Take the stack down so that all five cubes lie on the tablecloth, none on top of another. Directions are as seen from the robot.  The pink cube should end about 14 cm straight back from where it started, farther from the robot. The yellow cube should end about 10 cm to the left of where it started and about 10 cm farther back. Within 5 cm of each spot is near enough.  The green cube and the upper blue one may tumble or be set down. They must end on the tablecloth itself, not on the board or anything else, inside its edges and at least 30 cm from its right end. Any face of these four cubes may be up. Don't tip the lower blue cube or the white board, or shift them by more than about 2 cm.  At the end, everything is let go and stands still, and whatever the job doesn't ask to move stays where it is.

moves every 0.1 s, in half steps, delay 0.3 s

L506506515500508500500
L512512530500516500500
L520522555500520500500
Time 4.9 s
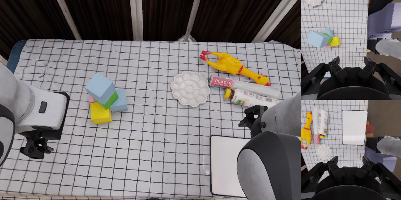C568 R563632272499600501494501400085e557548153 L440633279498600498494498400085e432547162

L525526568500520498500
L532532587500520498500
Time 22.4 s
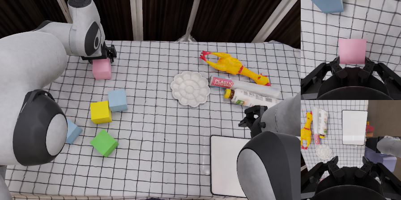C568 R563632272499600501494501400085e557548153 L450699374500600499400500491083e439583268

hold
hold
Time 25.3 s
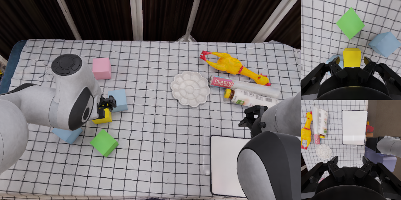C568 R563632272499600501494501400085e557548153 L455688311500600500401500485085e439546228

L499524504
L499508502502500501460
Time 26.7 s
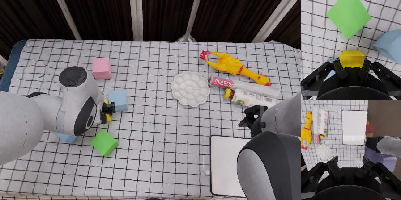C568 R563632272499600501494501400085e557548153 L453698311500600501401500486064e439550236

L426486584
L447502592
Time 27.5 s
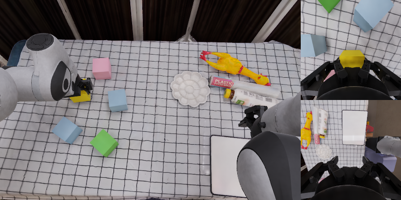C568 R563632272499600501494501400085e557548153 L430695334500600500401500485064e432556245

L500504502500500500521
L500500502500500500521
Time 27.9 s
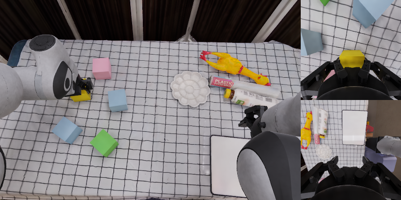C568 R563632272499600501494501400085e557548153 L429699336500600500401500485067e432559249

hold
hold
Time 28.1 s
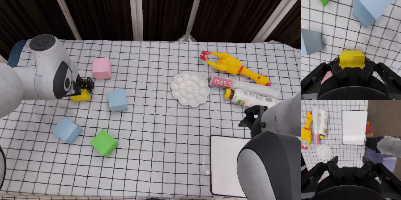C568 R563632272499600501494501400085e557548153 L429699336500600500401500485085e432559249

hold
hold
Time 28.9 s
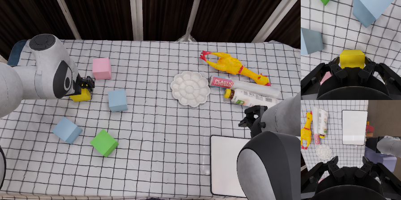C568 R563632272499600501494501400085e557548153 L430697337500600500401500485085e432558248

L517390467
L524400457
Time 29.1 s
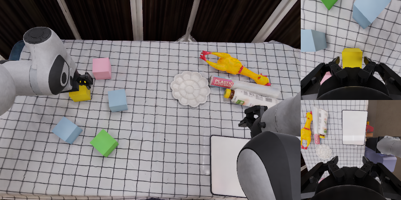C568 R563632272499600501494501400085e557548153 L430686337499600500401500486085e432554242

L524414455
L523438459
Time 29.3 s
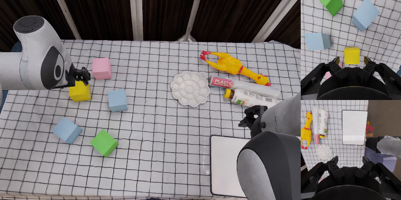C568 R563632272499600501494501400085e557548153 L431678335499600500401499486085e433550236

L520448464
L516462473
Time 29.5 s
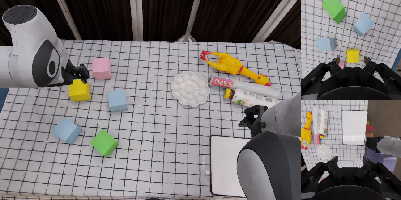C568 R563632272499600501494501400085e557548153 L433667331499600500401499486085e434546228

L513474478
L507490488
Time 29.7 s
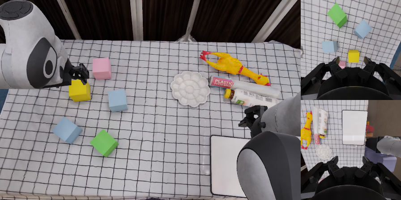C568 R563632272499600501494501400085e557548153 L435660326499600500401499486085e434543220

L504496493
hold
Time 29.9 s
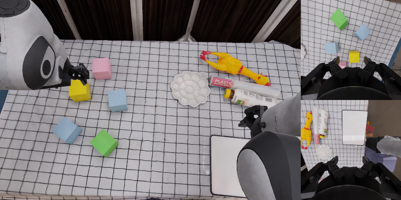C568 R563632272499600501494501400085e557548153 L436657325499600500401499486085e435542218

hold
hold
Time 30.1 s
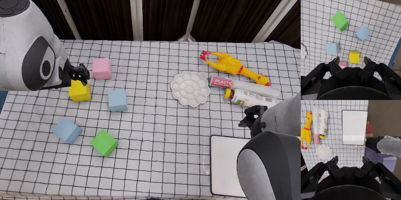C568 R563632272499600501494501400085e557548153 L437656324499600500401499486085e435542216

hold
hold
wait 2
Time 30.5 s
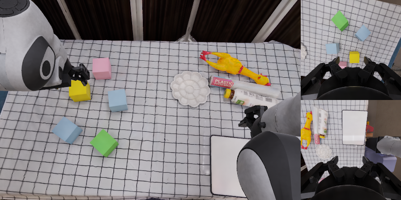C568 R563632272499600501494501400085e557548153 L437656324499600500401499485085e435542216

hold
hold
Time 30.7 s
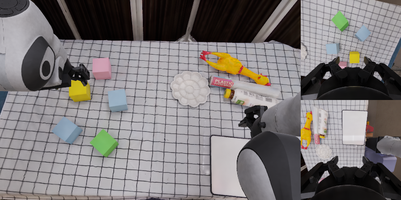C568 R563632272499600501494501400085e557548153 L437656324499600500401499485085e435542216

hold
hold
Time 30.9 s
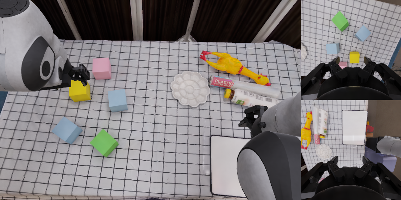C568 R563632272499600501494501400085e557548153 L437656324500600500401499485085e435542216

hold
hold
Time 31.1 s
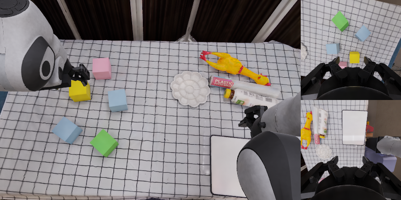C568 R563632272499600501494501400085e557548153 L437656324500600500401500485085e435542216

done
